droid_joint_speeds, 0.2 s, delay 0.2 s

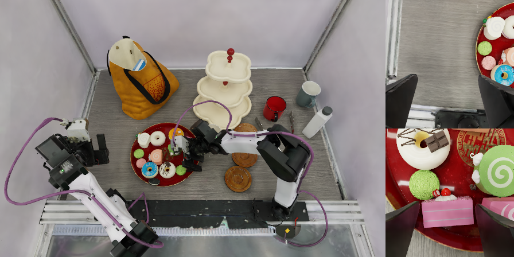R joints 50 106 57 -6 -30 -35, 204 54 30, -8 70 -71, 99 10 -1, 79. L joints 47 38 51 -62 31 30, 164 376 211, 76 6 -65, 8 -100 1, 86. Camera -176 13 961, 50 2 -87, 1 -100 -2

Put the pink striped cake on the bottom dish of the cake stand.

[0.00, 0.00, 0.00, 0.00, 0.00, 0.01, 0.47, 0.00, 0.00, 0.00, 0.00, 0.00, 0.00, 0.00]
